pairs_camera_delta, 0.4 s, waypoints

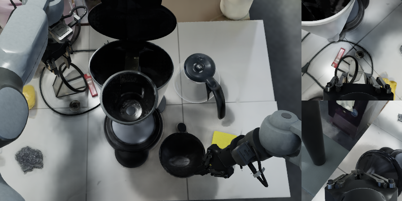R 125 201 1123, -54 43 72, -57 -82 7, 2. L -258 -88 1185, 0 48 88, -66 66 -36, 39. Camera 1244, 0 -35 -94

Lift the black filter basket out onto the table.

R: position x=+0 y=+0 z=+1 grip=-2 | L: position x=-3 y=+1 z=+9 rotation rx=-0.5 ry=+0.4 rz=+3.8 grip=+1
